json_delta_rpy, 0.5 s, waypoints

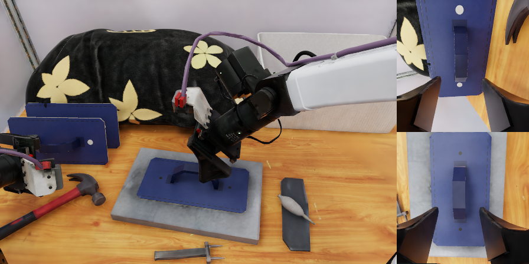R 258 -16 93, 8 68 -72, 99 -14 -2, 65. L 285 354 88, 83 -35 -44, -47 -1 -88, 66. Camera -155 -23 549, 75 4 -67, 3 -100 -2

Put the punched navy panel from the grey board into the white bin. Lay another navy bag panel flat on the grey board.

{"right": {"position": {"x": 3.1, "y": 29.8, "z": -26.4}, "rotation": {"roll": 0.2, "pitch": -0.1, "yaw": 0.8}, "grip": 0.74}, "left": {"position": {"x": 31.7, "y": -11.6, "z": -13.1}, "rotation": {"roll": -0.5, "pitch": -1.4, "yaw": 1.0}, "grip": 0.74}}
